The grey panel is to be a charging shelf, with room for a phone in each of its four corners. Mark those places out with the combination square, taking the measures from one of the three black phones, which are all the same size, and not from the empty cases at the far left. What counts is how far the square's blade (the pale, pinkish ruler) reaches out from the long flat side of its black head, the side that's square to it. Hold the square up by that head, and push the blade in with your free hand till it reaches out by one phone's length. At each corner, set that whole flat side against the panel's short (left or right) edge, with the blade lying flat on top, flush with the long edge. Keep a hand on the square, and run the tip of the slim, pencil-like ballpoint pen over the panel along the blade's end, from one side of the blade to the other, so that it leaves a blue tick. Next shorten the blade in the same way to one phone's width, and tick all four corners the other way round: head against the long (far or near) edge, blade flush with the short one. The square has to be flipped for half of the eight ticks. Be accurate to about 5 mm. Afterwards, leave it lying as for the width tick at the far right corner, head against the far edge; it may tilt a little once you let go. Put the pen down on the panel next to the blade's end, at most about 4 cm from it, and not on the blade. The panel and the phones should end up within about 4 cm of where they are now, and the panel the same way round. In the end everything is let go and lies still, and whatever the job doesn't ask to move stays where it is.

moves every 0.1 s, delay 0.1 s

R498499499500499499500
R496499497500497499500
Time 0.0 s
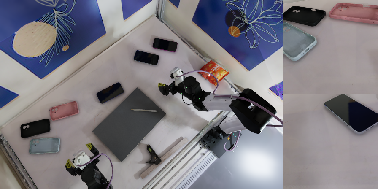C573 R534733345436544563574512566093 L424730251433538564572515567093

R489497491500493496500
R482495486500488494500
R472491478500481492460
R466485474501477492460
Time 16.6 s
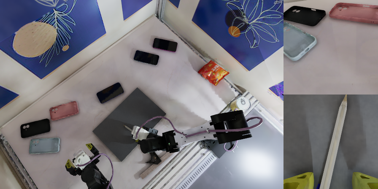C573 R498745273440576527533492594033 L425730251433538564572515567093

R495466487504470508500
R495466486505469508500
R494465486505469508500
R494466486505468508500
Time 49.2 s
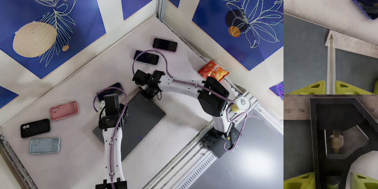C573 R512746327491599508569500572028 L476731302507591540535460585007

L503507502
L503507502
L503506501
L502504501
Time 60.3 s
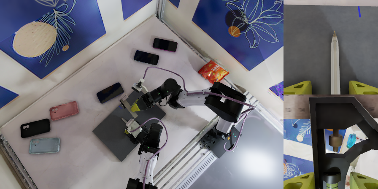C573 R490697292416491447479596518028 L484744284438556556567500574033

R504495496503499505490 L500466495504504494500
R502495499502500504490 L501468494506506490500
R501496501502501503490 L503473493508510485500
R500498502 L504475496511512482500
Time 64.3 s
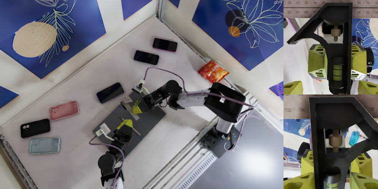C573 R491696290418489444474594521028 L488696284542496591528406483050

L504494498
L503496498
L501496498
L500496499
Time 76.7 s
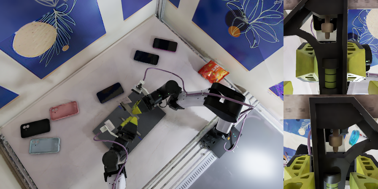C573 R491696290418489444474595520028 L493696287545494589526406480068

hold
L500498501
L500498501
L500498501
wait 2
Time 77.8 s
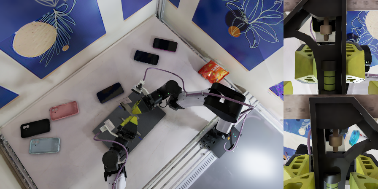C573 R491696290418489444474594520028 L493696287545493589526406480059

L500500500500501500460
L500500499500500500471
L500500499500500500475
L500500499500500500475
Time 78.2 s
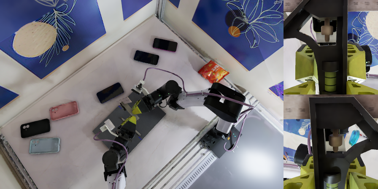C573 R491696290418489444474594520028 L493696288545493589526406480026

L500500499500500500475
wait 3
R501500500500500501523
R501500499500500501523
R501500499500500500520
R500506500498500497500 L500497499
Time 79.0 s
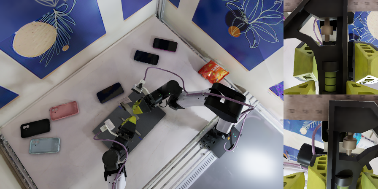C573 R491694290418488443471593522049 L493696288545494589525405481026

R500507500498500497500 L500498499
R500507500498500497500 L500497499
R500507500498500497500 L500498499
R500507500498500497500 L500498498
R503507503498500497500 L497497496
R506507506498500497500 L495497493
R509508508499501497500 L491498489500500502490
R511510510501501496500 L485499486499499503490
R509512505505503494500 L480501485495497506490
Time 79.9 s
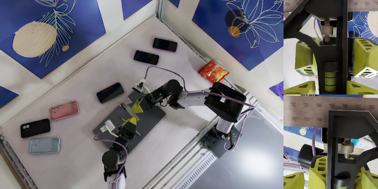C573 R492695292417489445473594522050 L493698286547495588525405482026

R506515499509505492500 L478501486492496509490
R501526491512507488500 L480501485489497513490
R496538491513511484500 L481505485486497516490
R492549491514513480500 L480512485483497518490
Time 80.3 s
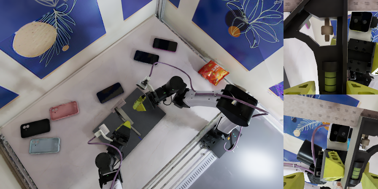C573 R494692293414494450473590535050 L486701282542508591531405494026

R492554491516514478500 L478514486481497519490
R494556493517516477500 L476514487481496520490
R495555494518516478500 L473513486481496521490
R497554495519516478500 L472513484481496522490
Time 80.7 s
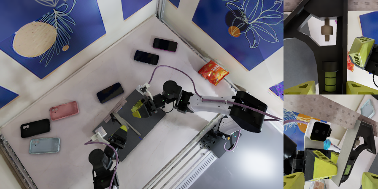C573 R491698290408511462489585552050 L480708278536533587543411516026

R498553496520517479500 L472513483480496522490
R499551497520517479500 L472512482480496522490
R500548498521517480500 L471511481480496521490
R501547499521517480483 L470511481481496521490
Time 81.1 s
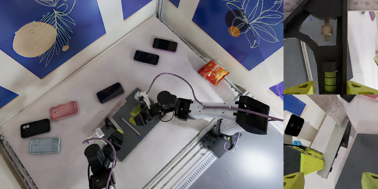C573 R488708287407530480509573567050 L473716273525557578557426536026

R501544501522517481483 L468513481480496521490
R501541501522517482491 L468516480479496520490
R499541503522517482500 L467519480478495520490
R498541504523518482500 L467521479477495519490
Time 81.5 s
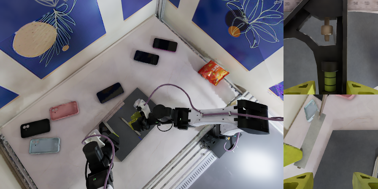C573 R488715284410543501527557578033 L466722268510574566567446551026

R497544504523518481500 L467522479476495519490
R500546503523518480500 L468520480477495519490
R501544504523518480500 L468518480478495518490
R503542505522517481500 L471516481480496517490
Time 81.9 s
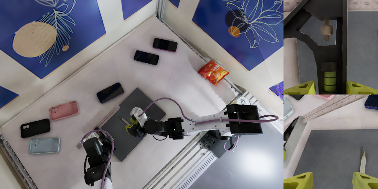C573 R485722282417550523545536582033 L458730263494587549570469564026

R504541506522517482500 L474513483481496515490
R506538505520515483500 L478510485484497513490
R508536505518513484500 L482508488486498512490
R510534505514511486500 L487509490489499509490
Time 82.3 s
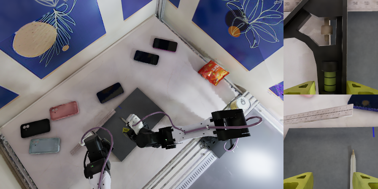C573 R482729282426552543558517580033 L451737259482592535570487570026

R510533505511508487500 L490509493491499507490
R510532504508506488500 L492507494493499506490
R509531502506505490500 L494504496495500505490
R509530500505504491500 L495503497497500505490
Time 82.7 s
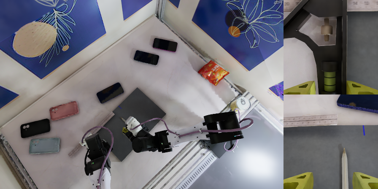C573 R483732283432552552564507577033 L449740257479593529570494571026

R508531499504503492500 L495503498497500504490
R507530498503502492500 L496505497497500504490
R507528498502502493500 L497506495496500503490
R506526498502502494500 L497505494496500503490
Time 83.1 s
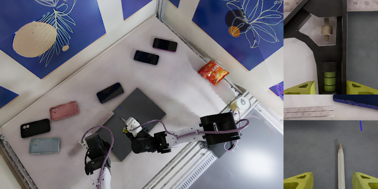C573 R483736283435553554565503576033 L449740258478593530570494571026

R506523498502502495500 L498504493495500503490
R506522498502502495500 L498504493495500503490
R505521497502501495500 L498504493495500503490
R505520497501501495500 L498504492495500503490
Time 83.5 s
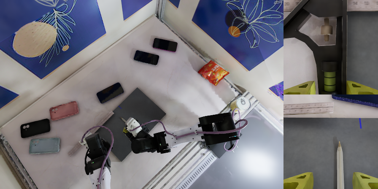C573 R483737283435553555565502576033 L449741259477593530570494571026

R505521497501501495500 L498504493496500503490
R506521497501501495500 L499503494496500502490
R505517498501501496500 L500503494497500501490
R504510500 L501502495
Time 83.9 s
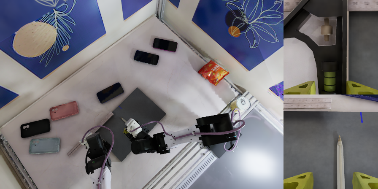C573 R484740283436554555566500576033 L448741258475593528570498571026

R503504501 L501501496
R502502501 L501501496
R502502501 L501500497
R502502500 L501500498
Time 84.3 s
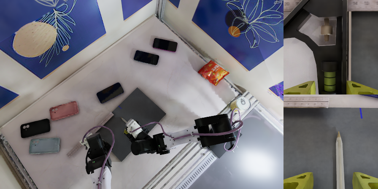C573 R484741283437554556566500575033 L448742257474593527570499571026

R502503500
R502502500
R502502500
R502502500
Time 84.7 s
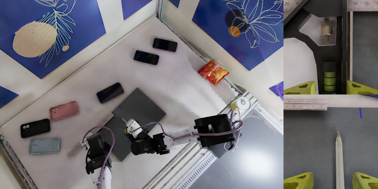C573 R484741283437554556566500575033 L448742257475593526570499571026

R501502500
R502502500
R501502500
R501502500
R502503501 L500500501
R502503503 L500502501
R503506505 L500504501
R503509507 L499506502500499500490
R502511506 L498506504
R499511504 L498506505
R496507503 L498506505
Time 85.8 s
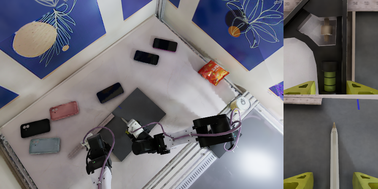C573 R486745283439556556566497575033 L449743256475594525570500571026

R495504503 L498505505
R497504503 L498504506
R498504504 L498504506
R499504504 L498503506
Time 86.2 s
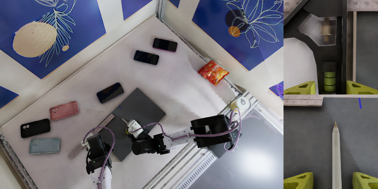C573 R486745283438554556567499575033 L449743256475594524570500571026

R499504503 L498503506
R499504504 L498503506
R499504504 L499501505
R500504503 L501500505
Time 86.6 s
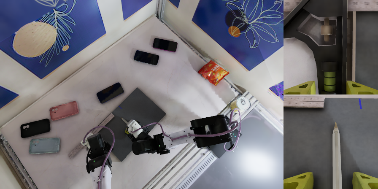C573 R485745283437554556567499575033 L448745256475594525570500571026

R500504502 L502499505
R501504500 L503500505
R501504499 L503500505
R501504499 L502499506
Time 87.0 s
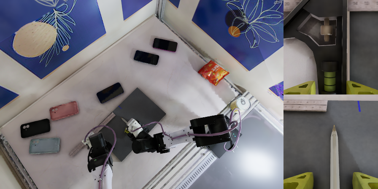C573 R485745284437553556567500575033 L449745257475594525571500571026

R501504499 L501498506
R501504499 L501499505
R502503499 L500499504
R502503499 L500499503
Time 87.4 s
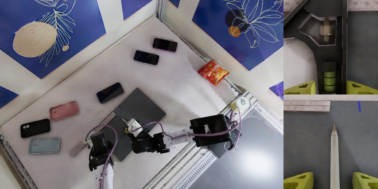C573 R485745284437553556566500575033 L450745258474593525570500571026

R502503499 L500499503
R502503500 L500499503
R502503500 L500499503
R502503500 L500499503
R502503500 L500499503
R502503500 L500499503
R502503499 L500499502
R502503499
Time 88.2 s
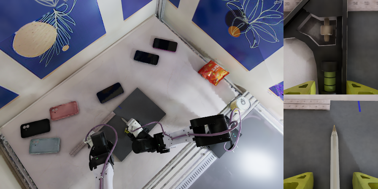C573 R485745284437553556566500575033 L450746259474593525569500572026

R502503500
R502503500
R502503500
R502503500
R502503499
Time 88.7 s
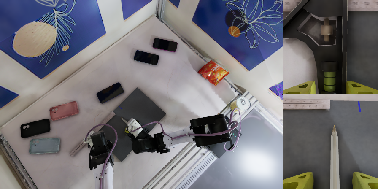C573 R485745284437553556566500575033 L450745259474593525569500572026

R502503500
R502503500500500498467
R502503500500500498467
R500503496499499499487
